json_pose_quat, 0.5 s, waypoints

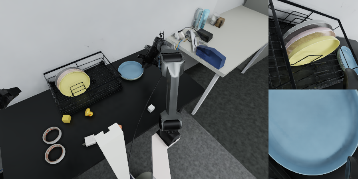R 416 -477 97, 32 20 -93, -71 -60 -37, 13. L 425 190 324, 58 -72 -39, -33 -64 69, 23. Camera -146 18 802, 50 -36 -79, -59 -81 0
{"right": {"position": [0.416, -0.477, 0.097], "rotation": [0.161, -0.888, 0.418, -0.103], "gripper": 0.013}, "left": {"position": [0.425, 0.190, 0.324], "rotation": [0.421, 0.834, -0.021, 0.355], "gripper": 0.023}}

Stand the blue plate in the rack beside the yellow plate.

{"right": {"position": [0.411, -0.496, 0.085], "rotation": [0.198, -0.862, 0.459, -0.088], "gripper": 0.014}, "left": {"position": [0.425, 0.190, 0.325], "gripper": 0.024}}
